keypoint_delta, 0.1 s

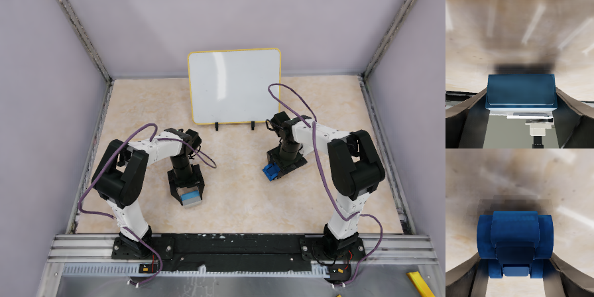R 163 943 444, 1 100 -2, 48 -2 -88, 55. L -147 934 338, 8 95 -30, 96 2 29, 62. Camera 960, -3 87 50, 100 4 0

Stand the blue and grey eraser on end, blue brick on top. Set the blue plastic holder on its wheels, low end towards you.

R500472500518499469479502540 L500466500464499491540502515
